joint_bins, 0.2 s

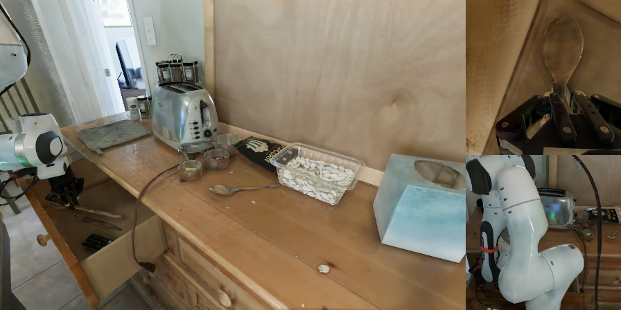R joints 43 36 -2 -149 -25 185 124, 255 276 -214, -3 2 -100, 84 55 -1, 17. Camera 282 -590 339, 57 66 -48, 75 -66 -1

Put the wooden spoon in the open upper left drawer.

129 130 127 129 128 129 128 0
